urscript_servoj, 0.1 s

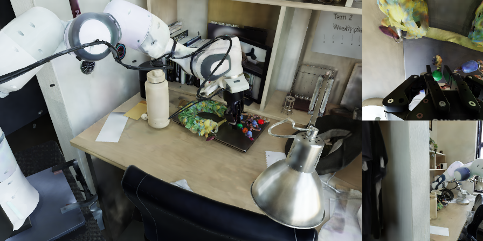R joints 7 58 -19 -67 5 130 62, 784 -115 65, 9 -21 -97, 93 37 1, 30. Camera 124 -683 683, 46 67 -58, 82 -57 0
servoj([0.1161, 1.0170, -0.3252, -1.1665, 0.0787, 2.2701, 1.0827])
rq_move(167)

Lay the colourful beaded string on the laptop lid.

servoj([0.1020, 1.1420, -0.3306, -0.9603, 0.0789, 2.1713, 1.1388])
rq_move(255)
